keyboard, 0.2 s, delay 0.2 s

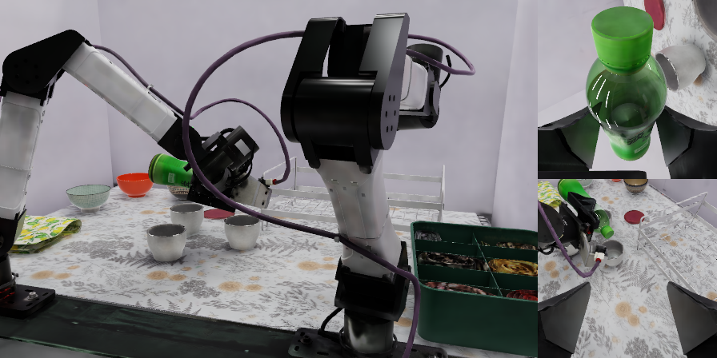R 117 120 822, -62 16 77, 78 0 63, 86. L -133 230 965, 3 37 93, -26 90 -35, 58. Camera 374, 0 23 97, 100 0 0

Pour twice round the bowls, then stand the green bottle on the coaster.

L> a20 f1 w12 x41
